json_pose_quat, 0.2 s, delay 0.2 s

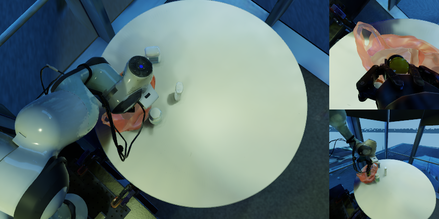R 468 106 86, -15 14 -98, 74 67 -2, 50. Camera 334 -189 1182, 18 15 -97, 65 -76 0
{"arm": {"position": [0.468, 0.106, 0.086], "rotation": [0.099, -0.402, -0.910, -0.033], "gripper": 0.050}}

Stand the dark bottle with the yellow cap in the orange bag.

{"arm": {"position": [0.481, 0.108, 0.066], "rotation": [0.096, -0.403, -0.909, -0.038], "gripper": 0.009}}
